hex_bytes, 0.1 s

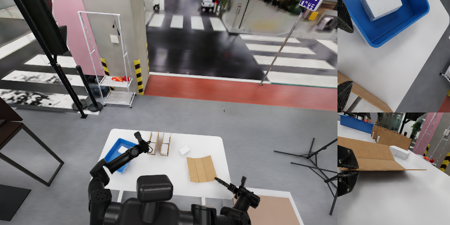R 442 1289 443, -68 35 64, 49 87 5, 3. L -210 1224 704, -23 84 49, 84 -8 54, 84. Camera 1330, 2 73 68, 100 -3 0

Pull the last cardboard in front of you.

8037FF7FB7FB7F77FAFFF8AA6D386A8BE78D6EC1BC
